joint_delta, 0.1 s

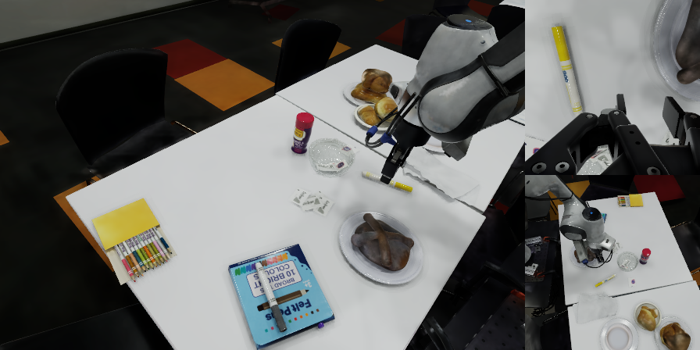R joints 0 12 -7 -144 0 158 -26, 466 -58 113, 1 -1 -100, -31 95 -2, 42. Camera 237 518 618, 54 -45 -71, -58 -81 7

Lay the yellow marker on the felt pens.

R443527505548524472379499
